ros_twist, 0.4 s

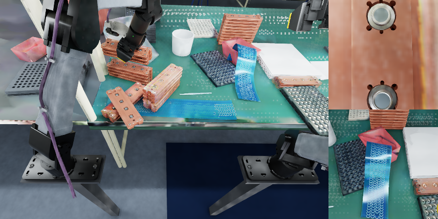R 274 -356 324, 84 -2 -54, -2 -100 0, 93. L 428 179 123, 23 43 -87, 94 -34 8, 60. Camera -178 43 498, 64 -3 -77, -1 -100 3

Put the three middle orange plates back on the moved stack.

right_twist: {linear: {x: 0.000, y: 0.000, z: 0.000}, angular: {x: 0.00, y: 0.00, z: 0.00}}
right_gripper: {position: 0.093}
left_twist: {linear: {x: -0.003, y: 0.002, z: -0.072}, angular: {x: 0.07, y: 0.16, z: 0.02}}
left_gripper: {position: 0.019}
